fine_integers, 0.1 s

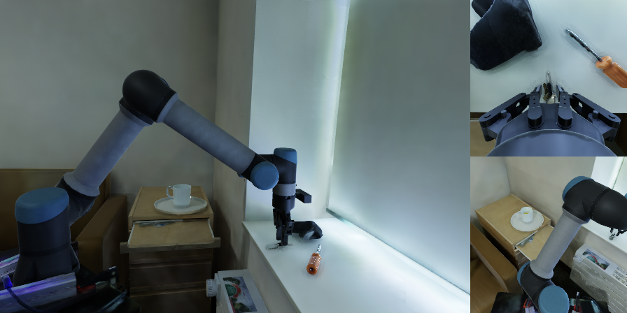R 565 -405 101, 0 0 -100, -64 -77 0, 34. Camera -284 -845 508, 79 60 -14, 61 -79 2
56474,-40538,10128,29510,-10722,46,3427

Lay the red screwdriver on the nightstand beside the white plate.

56135,-41473,14228,29968,-9437,395,3506
